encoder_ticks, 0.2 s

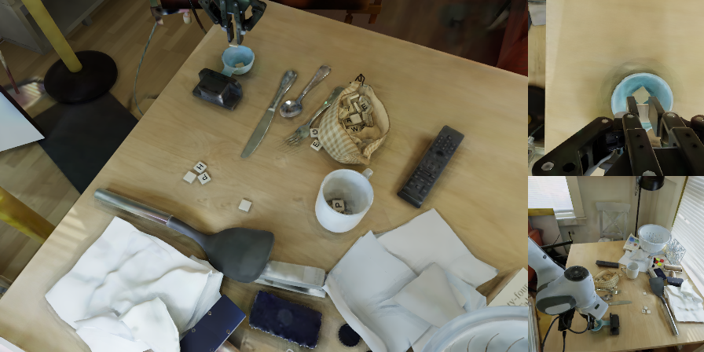R joints 2 4 -13 -163 0 167 7, 348 -62 77, -1 0 -100, 28 96 0, 17. Camera 961 -1 596, -47 0 -88, 0 100 0
2074,2094,1905,191,2049,3949,2127,17

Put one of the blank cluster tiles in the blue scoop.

2061,2124,1922,189,2086,3983,2089,0
